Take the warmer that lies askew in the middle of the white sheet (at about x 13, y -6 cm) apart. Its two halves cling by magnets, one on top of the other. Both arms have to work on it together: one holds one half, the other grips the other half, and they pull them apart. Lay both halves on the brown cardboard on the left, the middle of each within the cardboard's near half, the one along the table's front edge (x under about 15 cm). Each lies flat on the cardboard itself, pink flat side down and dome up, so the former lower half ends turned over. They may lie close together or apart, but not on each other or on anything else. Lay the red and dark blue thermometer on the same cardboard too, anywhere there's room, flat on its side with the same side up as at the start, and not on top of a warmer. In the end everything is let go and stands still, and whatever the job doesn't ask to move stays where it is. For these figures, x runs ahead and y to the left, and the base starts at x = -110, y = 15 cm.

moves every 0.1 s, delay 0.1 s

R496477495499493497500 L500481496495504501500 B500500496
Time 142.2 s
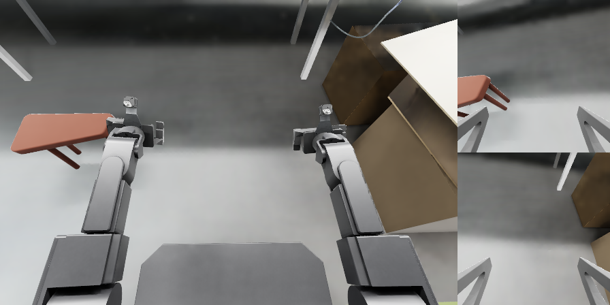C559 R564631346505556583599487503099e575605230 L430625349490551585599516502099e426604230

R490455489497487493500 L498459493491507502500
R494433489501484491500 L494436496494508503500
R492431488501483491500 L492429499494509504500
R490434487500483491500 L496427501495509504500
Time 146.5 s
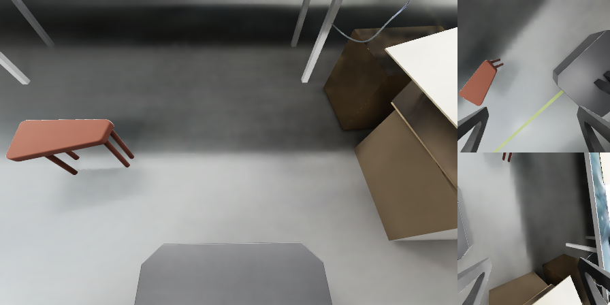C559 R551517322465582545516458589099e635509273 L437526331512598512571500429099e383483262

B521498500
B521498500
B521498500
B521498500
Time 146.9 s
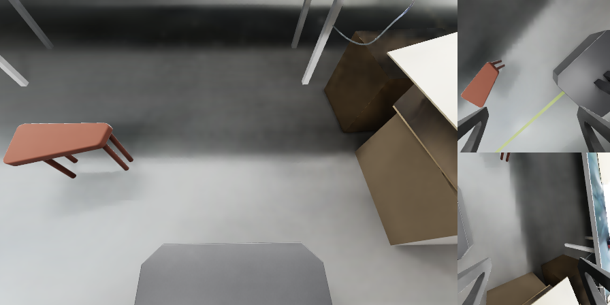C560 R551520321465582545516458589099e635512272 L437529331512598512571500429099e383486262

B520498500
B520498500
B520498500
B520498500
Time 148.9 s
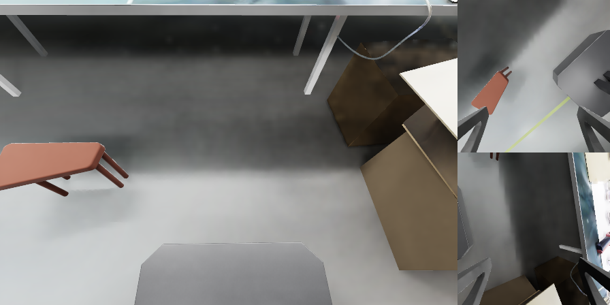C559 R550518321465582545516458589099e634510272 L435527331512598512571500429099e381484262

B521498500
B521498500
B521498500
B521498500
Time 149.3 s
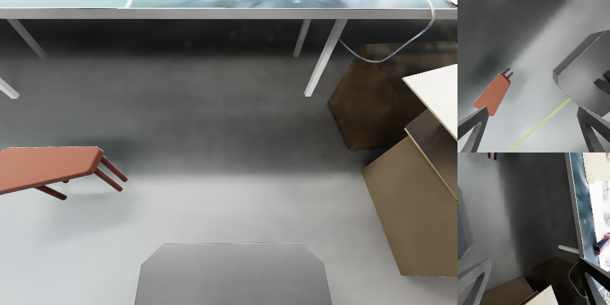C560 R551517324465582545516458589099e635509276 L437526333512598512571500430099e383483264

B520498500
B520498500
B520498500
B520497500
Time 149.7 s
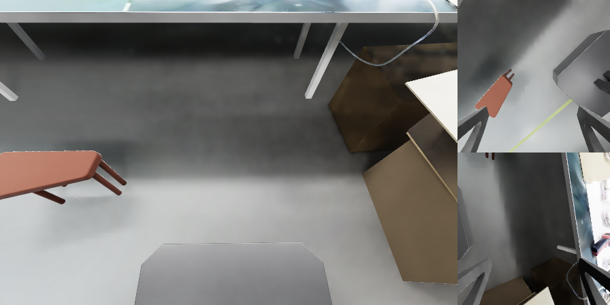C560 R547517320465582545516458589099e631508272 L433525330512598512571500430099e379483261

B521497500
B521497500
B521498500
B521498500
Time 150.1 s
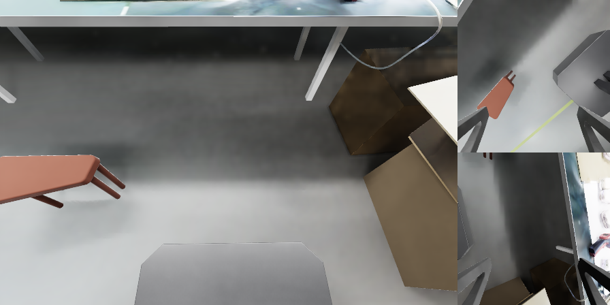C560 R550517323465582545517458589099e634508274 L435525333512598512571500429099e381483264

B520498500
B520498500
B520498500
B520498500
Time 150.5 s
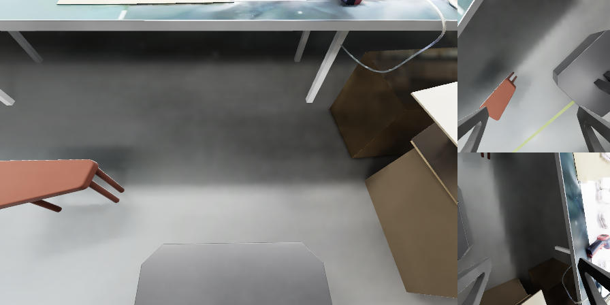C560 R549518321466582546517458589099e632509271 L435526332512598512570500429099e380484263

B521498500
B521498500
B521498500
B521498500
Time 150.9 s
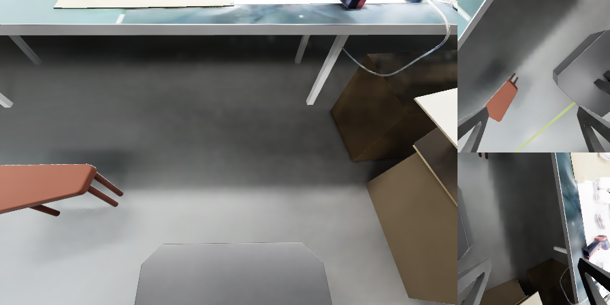C559 R548521319465582546517458589099e631513270 L433530329512598512570500429099e379487260

B521498500
B520498500
B520498500
B520498500
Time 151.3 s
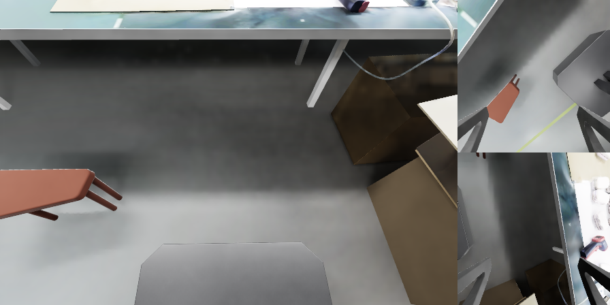C560 R550518322465582545516458589099e633509273 L435526331512598512571500429099e381484262

B520498500
B521498500
B521497500
B521497500
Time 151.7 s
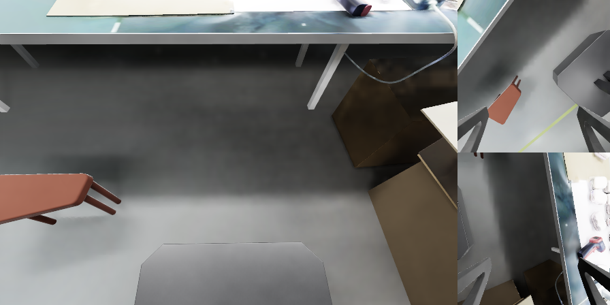C560 R551520324465582545517458589099e635511275 L436528333512598512571500429099e382486264

B521497500
B521498500
B520498500
B520498500
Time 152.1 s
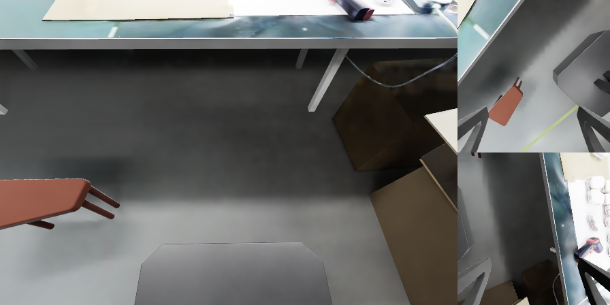C560 R550518320466582546517458589099e633509270 L435526331512598512570500429099e380484262

B520498500
B520498500
B521498500
B521498500
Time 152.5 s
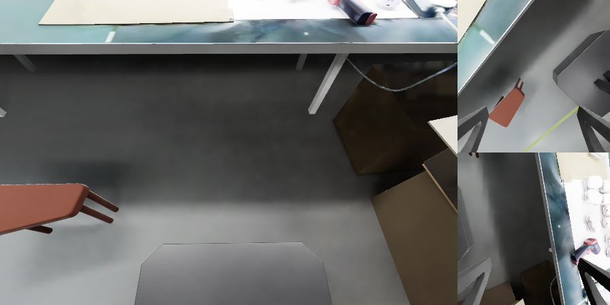C559 R551519318466582546517458589099e634510268 L436527328512598512570500429099e382485260

B521498500
B521498500
B520498500
B520498500
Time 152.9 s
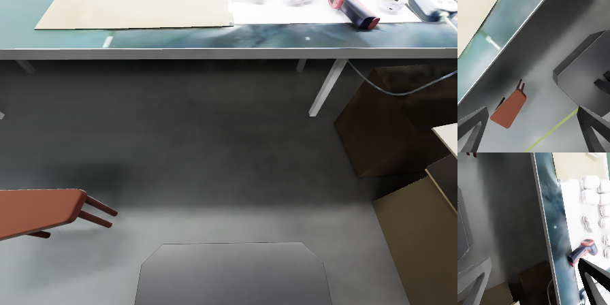C560 R550519321465582545517458589099e633510272 L435527331512598512571500429099e381485262

B520498500
B520498500
B521498500
B521498500
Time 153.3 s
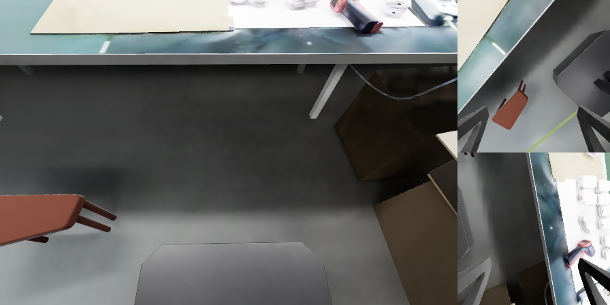C560 R551520322465582545516458589099e634511273 L436528331512598512571500429099e382486262

B521497500
B521497500
B520497500
B520498500
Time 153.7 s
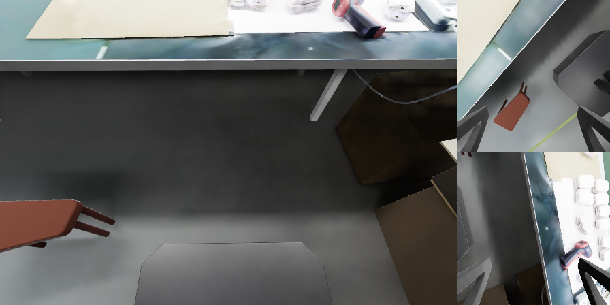C559 R551518320465582545516458589099e635510271 L437527330512598512571500429099e383484261

B520498500
B521498500
B521498500
B521498500
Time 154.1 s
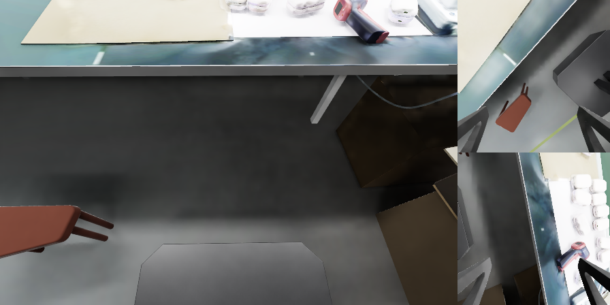C560 R550518321465582545515458589099e634509273 L435526330512598512572500430099e382484260

B521498500
B520498500
B520498500
B520498500
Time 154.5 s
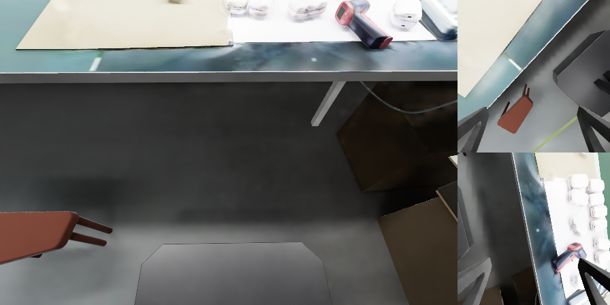C560 R548520321466582546517458589099e632512272 L434529331512598512570500429099e379486263

B520498500
B521498500
B521498500
B521498500
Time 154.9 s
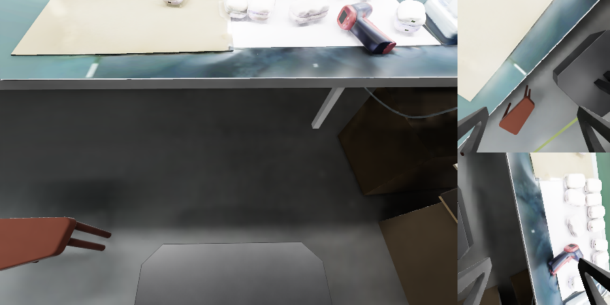C560 R549520326466582546517458589099e633511277 L435528337512598512570500429099e380486268

B521498500
B520498500
B520497500
B520497500
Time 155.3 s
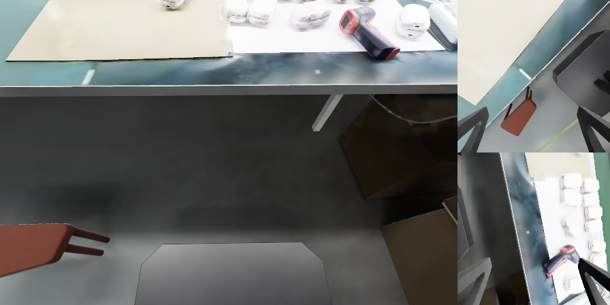C560 R550516321466582546517458589099e633508271 L435525332512598512570500429099e380482264

B520497500
B521498500
B521498500
B521498500
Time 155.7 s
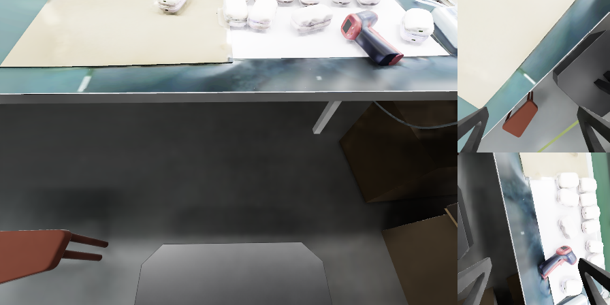C560 R552519323465582545516458589099e635511275 L437528332512598512571500430099e383485263

B521498500
B520498500
B520498500
B520498500
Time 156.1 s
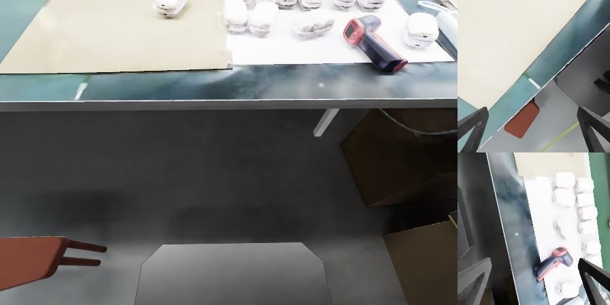C560 R550517320466582546517458589099e633509270 L435526330512598512570500429099e380483261

B520498500
B521498500
B521498500
B521498500
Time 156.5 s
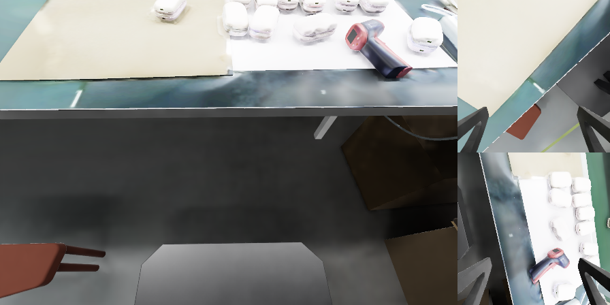C560 R550519323465582545517458589099e634510274 L436527333512598512571500429099e381485264

B521498500
B520498500
B520498500
B520498500
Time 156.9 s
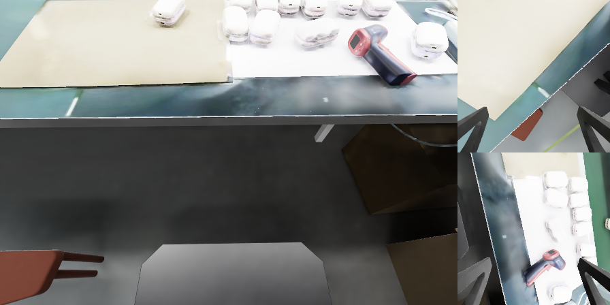C560 R550518322465582545516458589099e634510274 L436527330512598512572500430099e382484261

B520498500
B521497500
B521497500
B521497500
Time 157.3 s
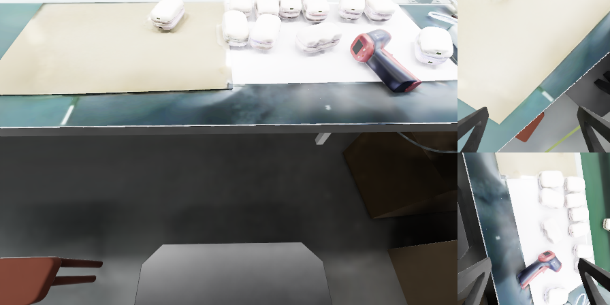C560 R551518320465582545516458589099e635510271 L437527329512598512571500430099e383485260

B521498500
B521498500
B520498500
B520498500
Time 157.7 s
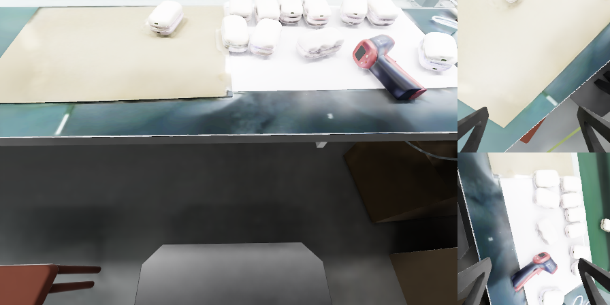C560 R549517321465582545517458589099e633509272 L435526331512598512571500429099e381483262

B520498500
B520498500
B521498500
B521498500
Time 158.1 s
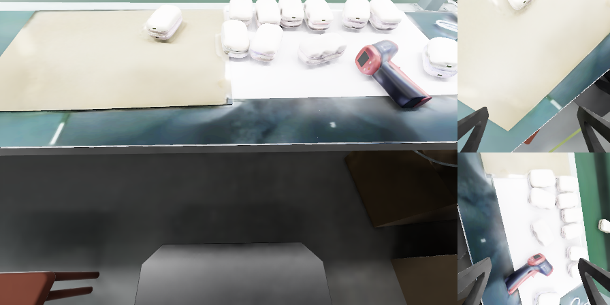C560 R550516323466582546517458589099e634507273 L436524333512598512570500429099e381482265

B516498500
B511498500
B506498500
hold
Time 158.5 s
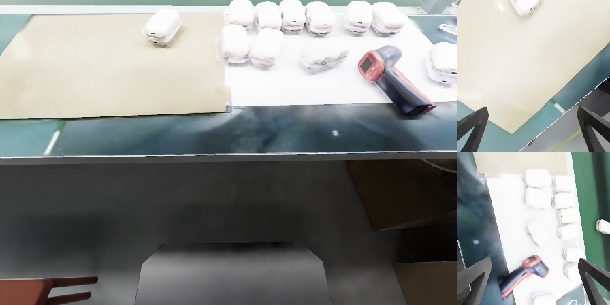C561 R551518319465582545516458589099e635509271 L436526327512598512571500430099e383484258

hold
hold
hold
R500510508497496497485
R500519517494492493485
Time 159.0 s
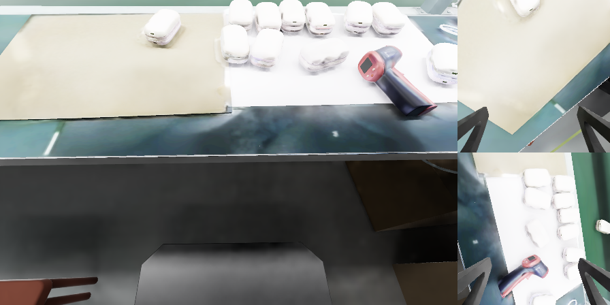C561 R551518319465582545514457589096e634509271 L436526327512598512571500430099e383484258

R499526524490493492493
R496526525490492492500e483486522
R497523524491491492500
R498517526492493491500
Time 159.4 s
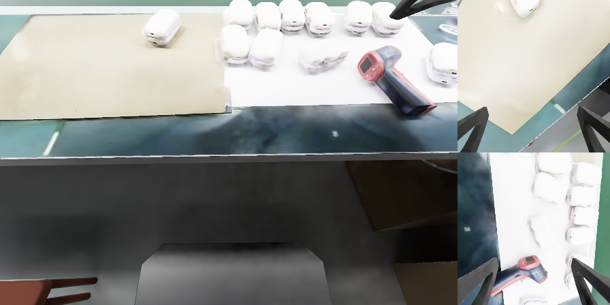C561 R552530327472591531497467594084e630507277 L436526327512598512571500430099e383484258

R496519526492493492500e477482524
R497519526492492491500
R499518526492492491500
R497519526493493492500
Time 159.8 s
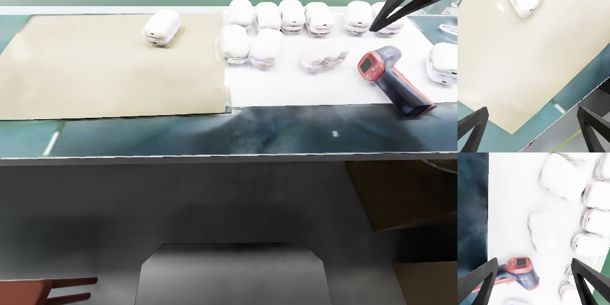C561 R551540335481597516480480596084e622503286 L436526327512598512571500430099e383484258

R497509517496497495500
R498508513497497496500e482482511
R499509510497495495500e480480510
R501511513497496492500
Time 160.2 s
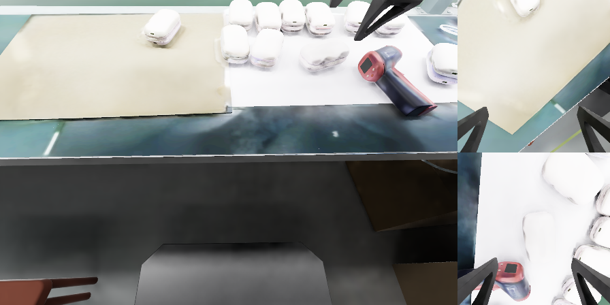C561 R551547340487599507471490595084e614500292 L436526327512598512571500430099e383484258

R497506509498497496500
R497505506498498497500
R498506503498497497500e487485505
R496507502498497498500e485482505
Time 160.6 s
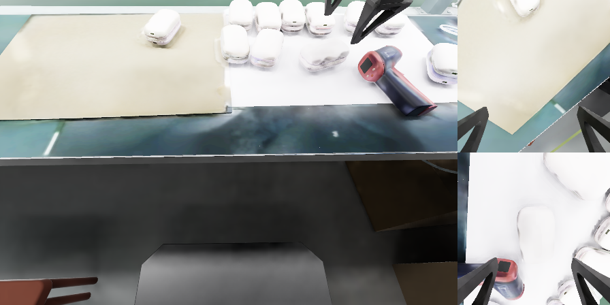C561 R551552343493600502466495594084e609497295 L436526327512598512571500430099e383484258

R500500505501497495500
R499498505501498497500
R498502504500498497500
R498504504499497497500e485485504
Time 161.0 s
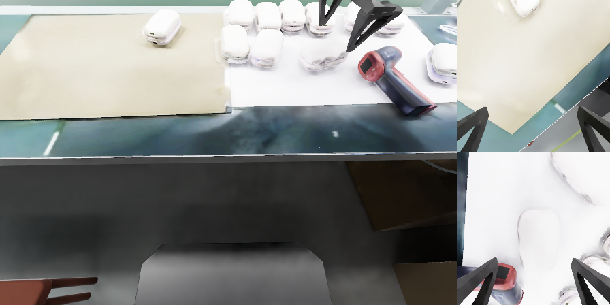C561 R551555343496600500463499593084e605494297 L436526327512598512571500430099e383484258

R498503503499498498500e485483503
R500495504501500496500
R498491504
R497494503
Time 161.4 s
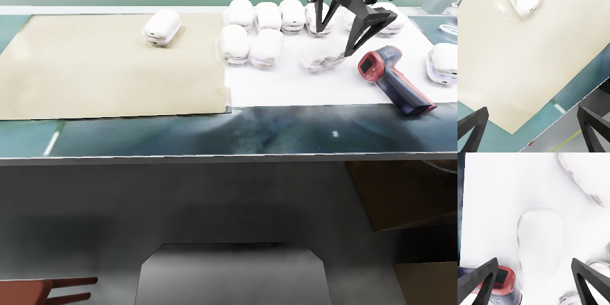C561 R551558343498600497462502592084e602491298 L436526327512598512571500430099e383484258

R497495503
R497494502
R497495502
R499496501
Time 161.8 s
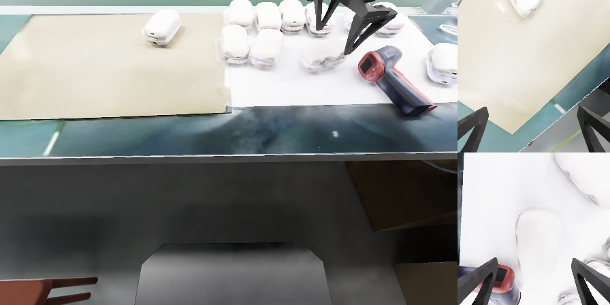C561 R551557344499600498462501592084e601490298 L436526327512598512571500430099e383484258

hold
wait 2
R498506501501499500500
R497511502
R497511500
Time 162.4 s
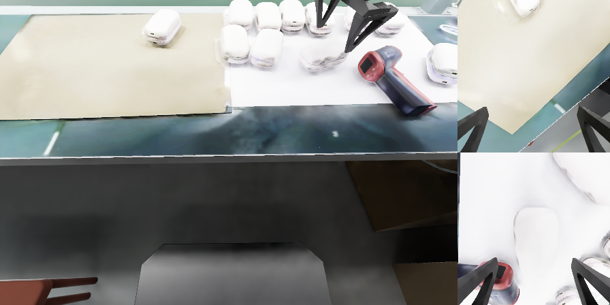C561 R551556345500600500461500592084e601490298 L436526327512598512571500430099e383484258

R497514498
R498514498
R497514498
R498512498e500504501
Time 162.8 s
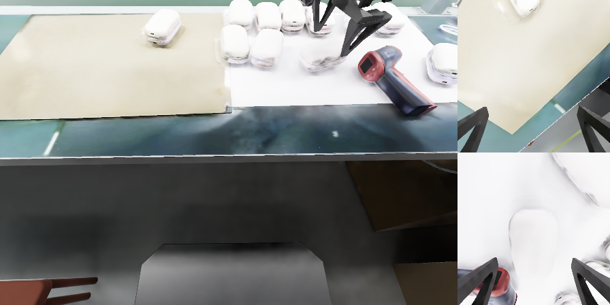C561 R551559345500600501461499592084e601492299 L436526327512598512571500430099e383484258

R498512497e500504501
R500511498
R500511498
R499510497
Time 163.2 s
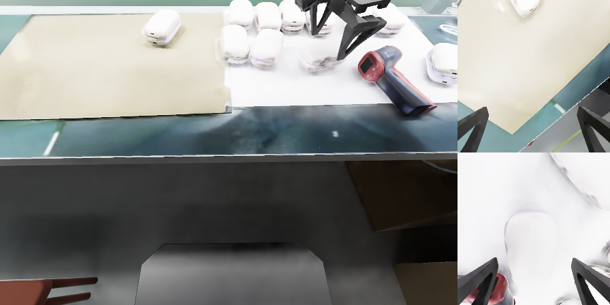C561 R551561346500600501461499592084e601493299 L436526327512598512571500430099e383484258

R499509496
R499506497
R499506497
R499506497
R499506497
R499506497
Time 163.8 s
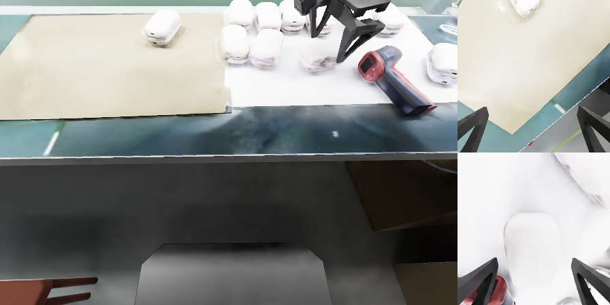C561 R551562345500600500462499592084e601493299 L436526327512598512571500430099e383484258

R499503498
hold
hold
hold
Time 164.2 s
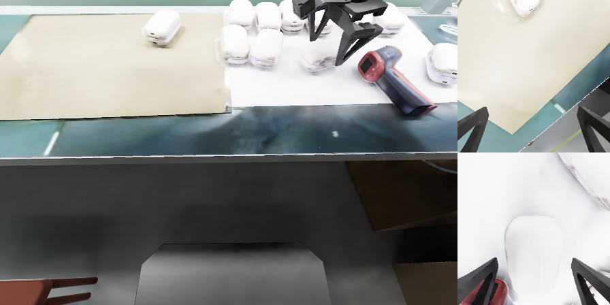C561 R550564345500600500461500592084e601494300 L436526327512598512571500430099e383484258

hold
R500500500501500500460
R500500500501500500460
R501501499500500501460
R502501500500500500460
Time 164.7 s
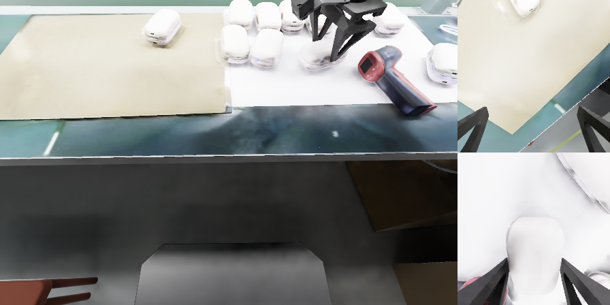C561 R550563345500600501460499592057e601494299 L436526327512598512571500430099e383484258

R501500500500500500460
R501500500500500500460
R501492500 L507501497500500494482
R501483500 L514502493500501488482
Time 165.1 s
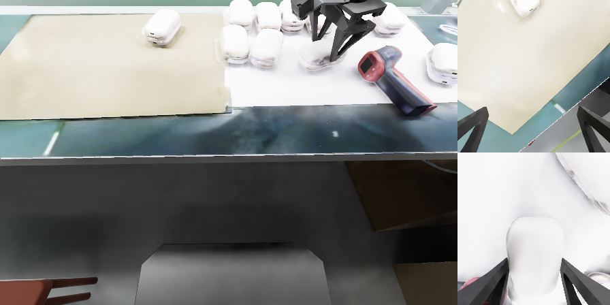C561 R550563345500600501460499592057e601494299 L437526327513598512572499430095e383484258

R499472500498502504490 L515505490499502486491
R500463503498505506490 L514507488499502485500e493503489
R499462505497508509490 L515507488499501486500e494501489
R498467503495510511490 L512506487499501489500
